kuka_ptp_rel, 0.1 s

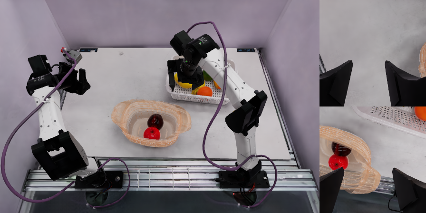R joints 37 117 133 -87 3 31, 321 -51 232, 28 13 -95, 12 -99 -10, 83. L joints 26 77 74 -45 38 35, 340 369 240, 74 -34 -59, -41 -91 0, 59. Camera -204 30 933, 52 2 -85, 0 -100 -2

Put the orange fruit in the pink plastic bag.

R: PTP_REL {A1 -1.94, A2 0.58, A3 0.32, A4 -0.09, A5 -0.81, A6 -2.67}
R: GRIP(84.0)
L: GRIP(58.9)
